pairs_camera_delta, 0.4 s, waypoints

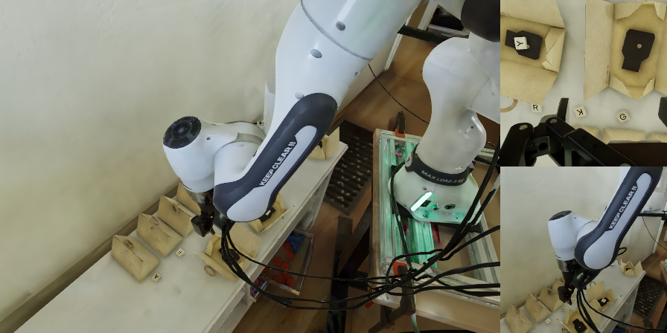R -73 137 736, 11 56 82, -58 71 -41, 88. Camera 764, 0 -66 -75

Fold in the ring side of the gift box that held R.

position x=-15 y=+35 z=-25 rotation rx=+2.7 ry=+1.5 rz=-0.1 grip=+1
